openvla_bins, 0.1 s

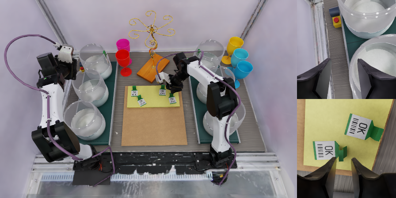R 132 -51 1037, -49 47 74, -18 -88 44, 27. L -388 -146 904, 2 -50 87, 97 21 10, 41. Camera 955, -2 -49 -87

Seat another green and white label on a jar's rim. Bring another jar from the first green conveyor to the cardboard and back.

129 134 135 122 130 127 73 128 134 138 120 130 126 117
